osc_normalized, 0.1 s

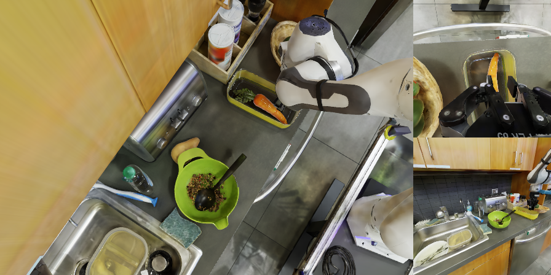R 408 -141 95, -9 18 -98, 10 98 17, 33. Camera 407 307 1194, 13 -21 -97, -85 -53 0

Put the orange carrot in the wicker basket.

[-0.005, 0.008, -0.044, 0.000, 0.000, 0.000, 0.26]
